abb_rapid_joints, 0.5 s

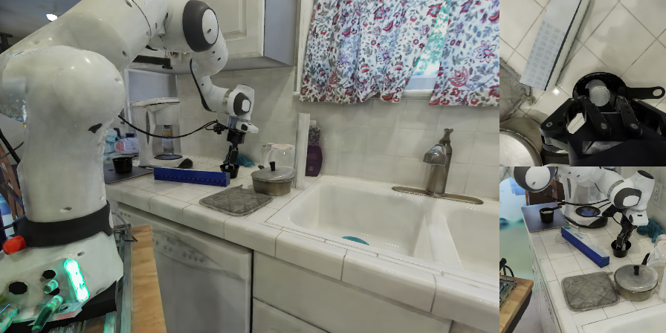R joints 39 46 6 -82 5 121 59, 506 -476 42, 3 19 -98, 96 -27 -2, 41. Camera -483 -111 306, 88 -41 -24, -42 -91 2
MoveAbsJ [38.9,46.2,6.4,-81.8,4.6,120.6,59.3], vmax, fine, tool0;
g_MoveTo 41.4;

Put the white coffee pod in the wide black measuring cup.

MoveAbsJ [38.8,46.1,6.5,-83.0,4.7,122.8,58.6], vmax, fine, tool0;
g_MoveTo 1.2;
